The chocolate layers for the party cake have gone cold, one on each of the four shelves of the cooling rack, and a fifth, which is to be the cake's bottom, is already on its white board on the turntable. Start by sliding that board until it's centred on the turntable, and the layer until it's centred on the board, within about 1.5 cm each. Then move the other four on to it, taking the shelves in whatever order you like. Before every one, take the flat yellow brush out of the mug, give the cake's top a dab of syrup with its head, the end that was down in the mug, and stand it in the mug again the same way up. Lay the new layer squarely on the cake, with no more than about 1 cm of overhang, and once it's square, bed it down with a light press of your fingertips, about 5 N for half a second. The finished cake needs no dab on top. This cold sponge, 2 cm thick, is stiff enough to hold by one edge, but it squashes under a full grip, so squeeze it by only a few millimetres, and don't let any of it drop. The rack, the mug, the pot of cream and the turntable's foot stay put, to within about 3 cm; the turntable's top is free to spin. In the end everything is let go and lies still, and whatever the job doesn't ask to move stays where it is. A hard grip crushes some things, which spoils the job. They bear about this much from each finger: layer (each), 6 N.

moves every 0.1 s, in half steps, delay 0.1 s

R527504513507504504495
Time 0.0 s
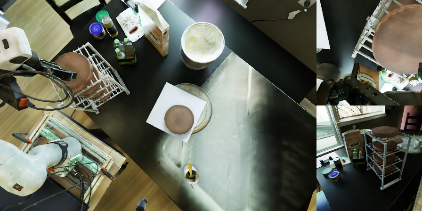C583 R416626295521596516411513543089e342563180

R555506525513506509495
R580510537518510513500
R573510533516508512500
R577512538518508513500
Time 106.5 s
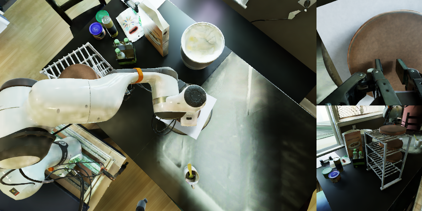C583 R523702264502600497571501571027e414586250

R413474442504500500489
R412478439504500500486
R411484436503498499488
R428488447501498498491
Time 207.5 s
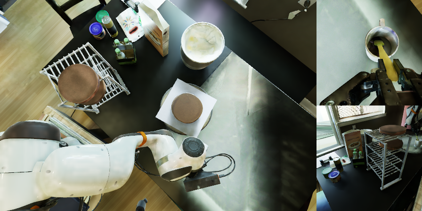C583 R534701189513587452404500473020e424584224

hold
hold
hold
hold
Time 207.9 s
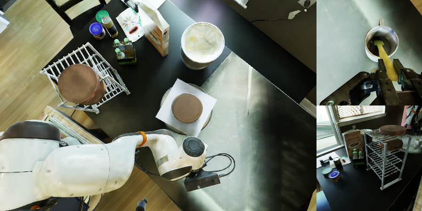C583 R534701189513587452404499473020e424584224

hold
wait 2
R499500497500500500530
R498500499500500500530
R498500499500500500530
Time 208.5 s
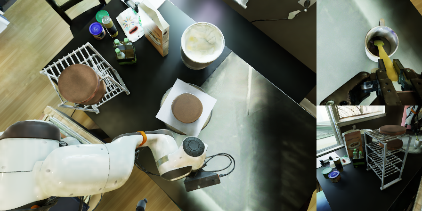C583 R534701189513587452404499473028e424584224

R500500500500500500521
R499500502500500500512
hold
hold
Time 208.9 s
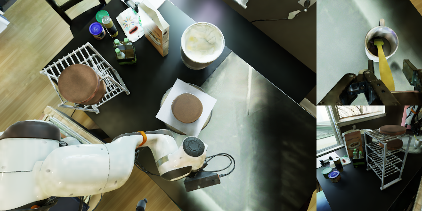C583 R534701189513587452404499473050e424584224

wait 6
R494460522
R487420545
R468388569502504501500
R451368583504510500500
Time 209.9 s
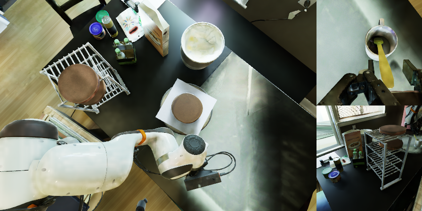C583 R534695193512586451404498473050e421581225

R413390587511524501500
R380422582514536503500
R354456576518544504500
R344476573520550505500
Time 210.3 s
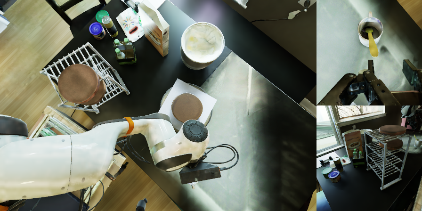C583 R522681206504589454401497486050e411572226

R342484572521552503500
R341484574521552503500
R341480574521552503500
R341478574519552503500
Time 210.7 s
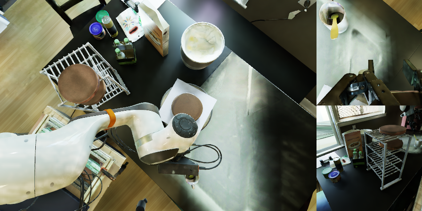C583 R501680217489592463401492510050e402565225

R344474573519554503500
R345474571519554503500
R348474570520552505500
R351476567520552505500
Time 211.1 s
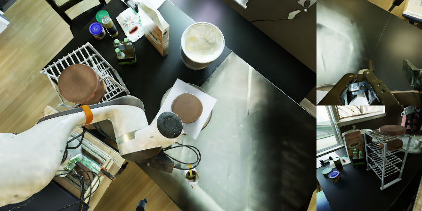C583 R481677228477595477407486535050e391560220

R357476566522552506500
R362476564522552506500
R367476562523550507500
R373478560522548509500
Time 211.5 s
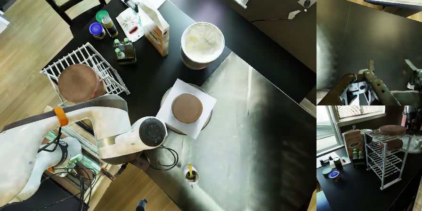C583 R462675238468595495419475554050e380556214

R381478557526546511500
R389480555528546511500
R399480551530544512500
R407482544531542513500
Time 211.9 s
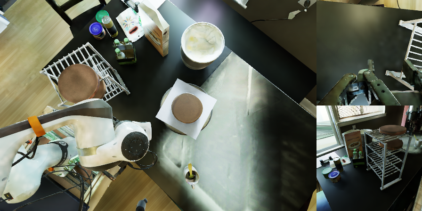C583 R446673249461591517435460564050e371555208

R422484536533540514500
R434486530535538515500
R447488527537534516500
R455490525539530515500
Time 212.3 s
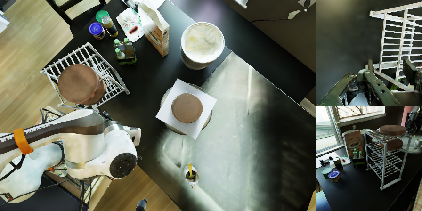C583 R436671255458581540451443566050e365554203

R460490523543526517500
R464492520542524518500
R466492519544520519500
R468496520543518521500
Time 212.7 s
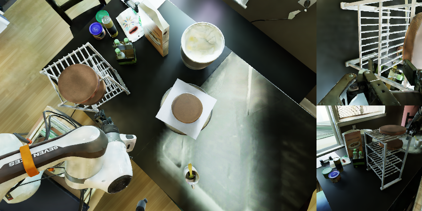C583 R431669260458565563466424555050e365555200

R472500520542514523500
R478506518541510525500
R483512516541504525500
R488516514540500526500
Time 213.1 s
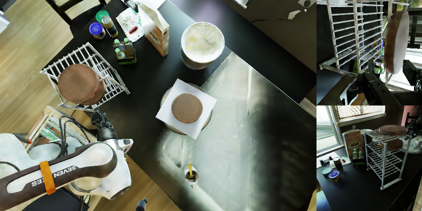C583 R427666264456542580478409536050e371555202

R496520509537496525500
R502524505531494524500
R505526503523492520500
R506524501521492517500
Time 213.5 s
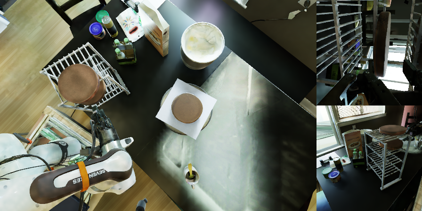C583 R425666266452520586489402516050e385557210

R505522498517492515500
R504518497514494513500
R503516495512496512500
R503512495510496512500
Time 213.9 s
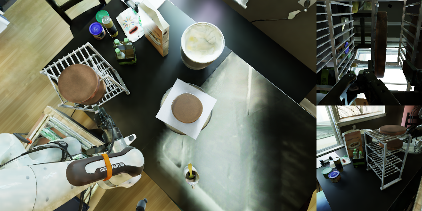C583 R425667267449509586494400507050e396561218

R501510494505496507500
R500510496502496505500
R500508496
R498506495
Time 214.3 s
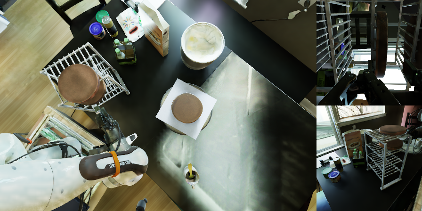C583 R426668267449505586496400503050e400564220

R498504495
R498504495
R495504496
R495504496
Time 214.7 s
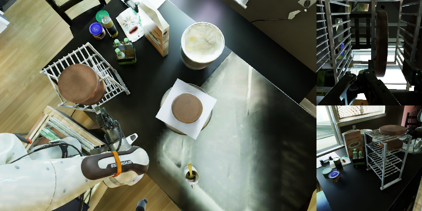C583 R426668267449505586496400503050e401564220

R495502496
R495500496
R497498496
hold
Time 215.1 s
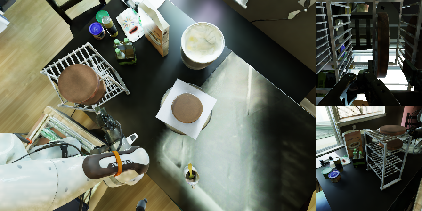C583 R426669267448505585497400504050e402564220

hold
hold
hold
R490500515501500503500
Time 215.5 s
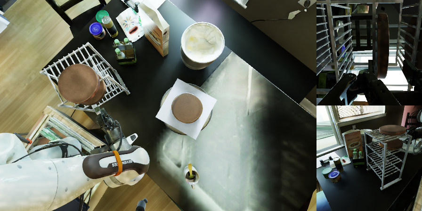C583 R426669267448505585497400504050e402564221

R481500529505500504500
R473502542505502503500
R467506553505502503500
R466508557504504502500
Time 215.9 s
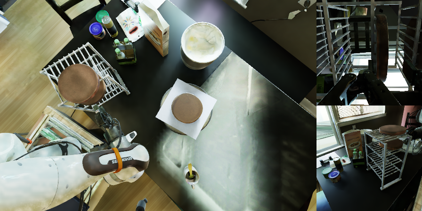C583 R423668270446502584499400502050e401565221

R467510559
R472512553501506498500
R476512549500506496500
R483510534500508496467
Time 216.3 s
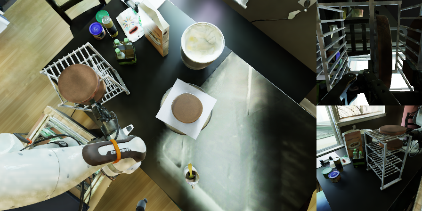C583 R419669276445500583502400501050e401565223

R491508522498508495467
R495506515498508495470
R498506513499508493480
R498504513499508493489
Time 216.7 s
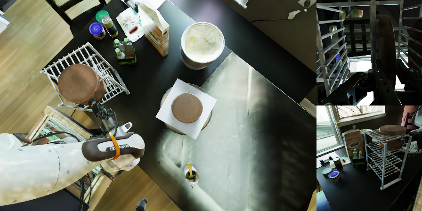C583 R418669278445500583502400501018e401564224

R498502513499508493500
R495500511501506494500
R494498508
R496500505
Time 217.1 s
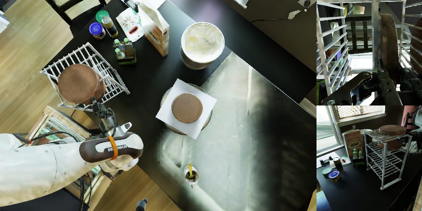C583 R418670279447501585500400501017e399564223

hold
hold
R504502497
R504500497
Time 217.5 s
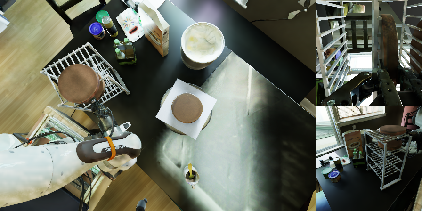C583 R417670280448501585499400501017e398563223

R512486486505500504500
R517470475510502507500
R533464451512512508500
R546466429512520508500
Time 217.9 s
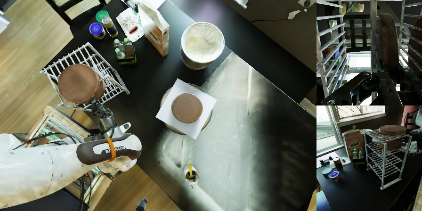C583 R418668278450499586500400499017e399563222

R543474430508520506500
R543480421506524505500
R540484419506528505500
R532486426505526503500
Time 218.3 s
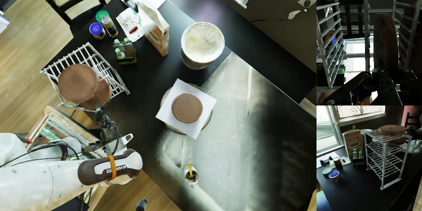C583 R427666268463497593501400497017e399563218

R543486430505532503500
R556486436505536503500
R544484455505528503500
R560484469505534503500
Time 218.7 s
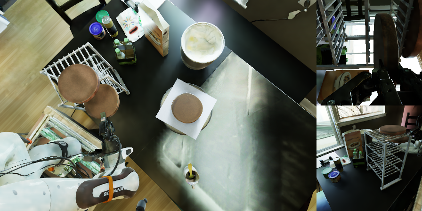C583 R434666259480497598500400497017e399563214

R571486481504538502500
R588490494504544502500
R595494502501546503500
R572492504500536504500
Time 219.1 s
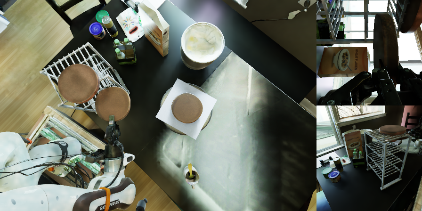C583 R446666257501496600498400496017e398562212

R572494508499534506500
R577494515499536506500
R567494517502530505500
R571496519502530505500
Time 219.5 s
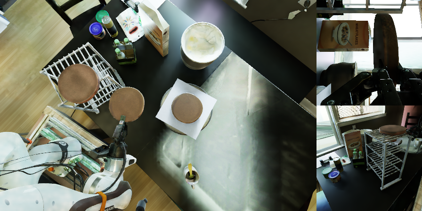C583 R458666258520497598497400498017e396561212

R578500518500532504500
R575504515499530506500
R580506515499528506500
R584508514499530506500
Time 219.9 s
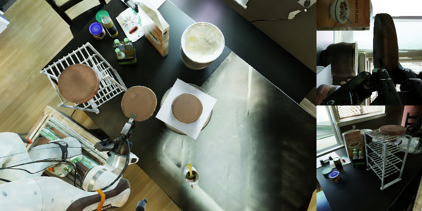C583 R469668260537498593497400499017e396561213

R591510514500530504500
R596516513499528506500
R598522513499526506500
R604530511499524506500
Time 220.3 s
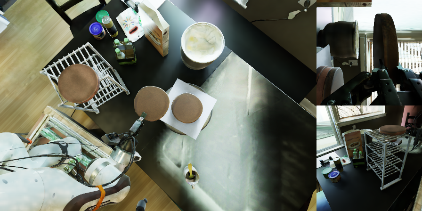C583 R482668260553499585498400500017e396561216

R580528510499516506500
R581536511497512505500
R590540508497514505500
R603544508497518505500
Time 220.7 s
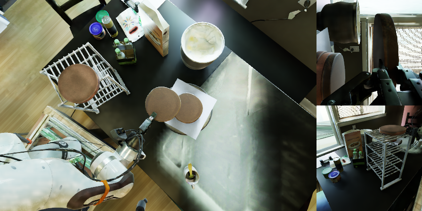C583 R493671260562500579499400501017e399563220

R581538511499512506500
R582544515499510506500
R589548514497512505500
R595548511496514507500
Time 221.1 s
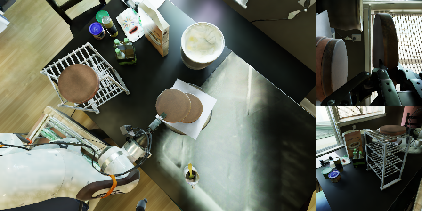C583 R503674260569501573500400502017e404567224

R589554514496510509500
R579556516495506511500
R566554515496504509500
R556548514496502509500
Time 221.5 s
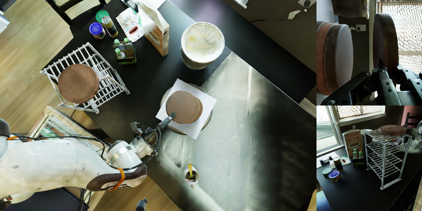C583 R513679260573506568503400505017e408570228

R545546513496500509500
R538544514497500510500
R531540513498500508500
R529538514498500508500
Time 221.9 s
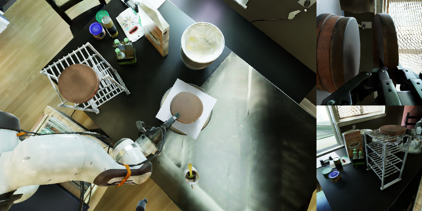C583 R517683260573510567506400508017e411573230

R526536515498498508500
R526536515498498508500
R526534515498498508500
R522530513499498506500
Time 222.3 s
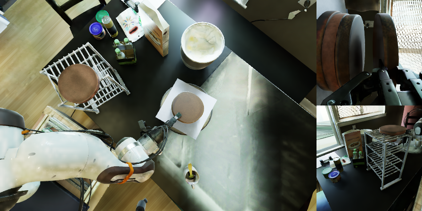C583 R519685260573512567508401509017e412574231

R520526514
R515522514
R514522513
R514520513
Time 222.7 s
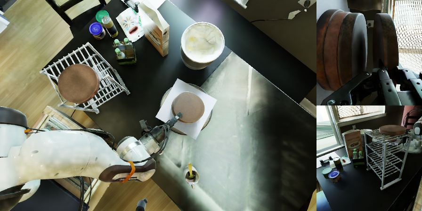C583 R520686260573513567509401510017e413575232

R512520512
R513518511
R511514505
R507508499
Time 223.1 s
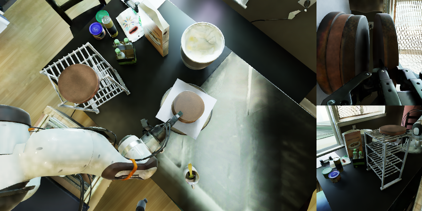C583 R521689263572514568510401510017e414576232

R504502495
R501496494
R498494495
R496492498
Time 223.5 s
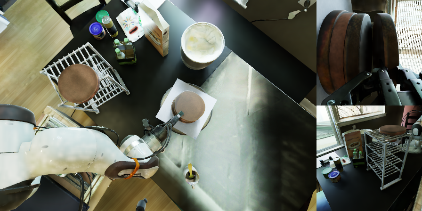C583 R522690262573514567511401510017e415577233

R495494502
R495494502
R495494502
R496494500
R496492500
R496492500
R496494500
R496496500
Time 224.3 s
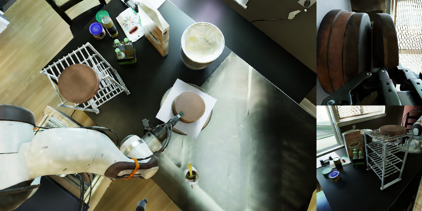C583 R522689262573514567510401509017e415577232

R494498499
R496500500
hold
hold
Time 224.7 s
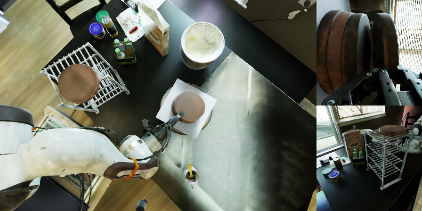C583 R522689262573514567511401509017e415576232

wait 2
R497500501
R496500500
R496500498498500499511
R496500498498500499511
R498500499498500499508
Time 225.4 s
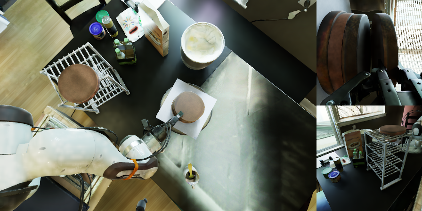C583 R521689262573514567511401509028e415576232

hold
R498504499
R498504499
hold
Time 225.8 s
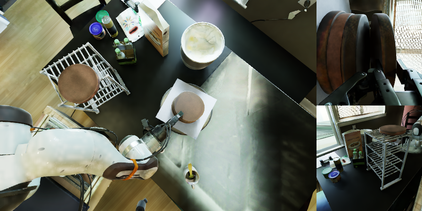C583 R521689262573514567510401509027e414576232

hold
hold
hold
R502506501491500509506
R503510504481500520506
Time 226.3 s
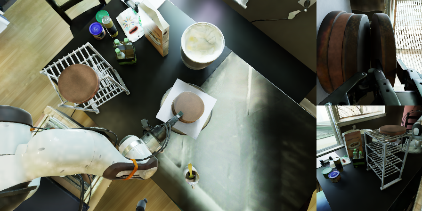C583 R521689261573515567511401510029e414575232

R505510507475498528510
R510502512473498532505
R513498511473498533510
R514502507473500533505
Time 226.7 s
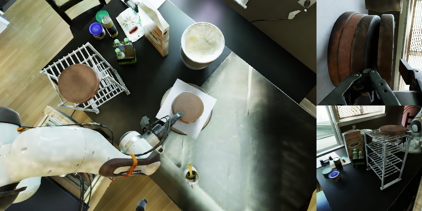C583 R520691262569534564524406525040e410572232

R500502491481500524500
R487504476490502515500
R473506460497502510500
R461508452501502507500
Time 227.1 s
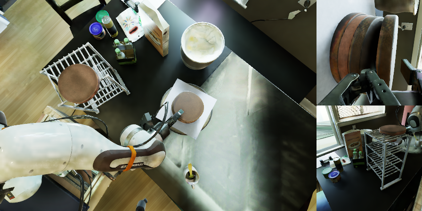C583 R519691261566546560532411533044e406570231

R455498451497502510500
R452484457496500513500
R466462470485500522500
R479446483479500530500
